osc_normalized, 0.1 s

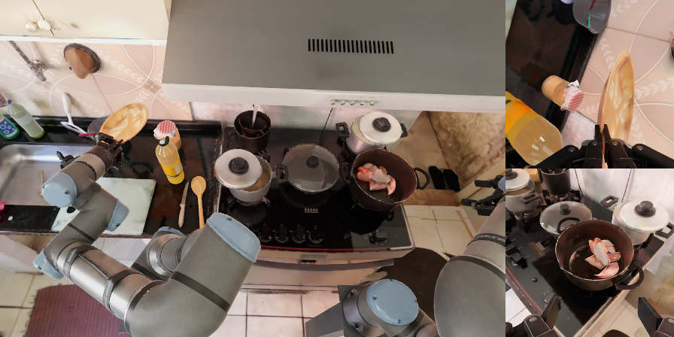R 281 -602 334, 50 50 -70, 70 -71 0, 88. L 446 473 307, 87 -4 -49, 47 37 80, 4. Camera -138 37 1062, 55 -1 -83, 2 -100 2

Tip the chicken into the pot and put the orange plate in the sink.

[0.000, 0.000, 0.000, 0.000, 0.000, 0.000, -1.00, 0.030, 0.159, -0.032, -0.006, 0.047, 0.066, 1.00]
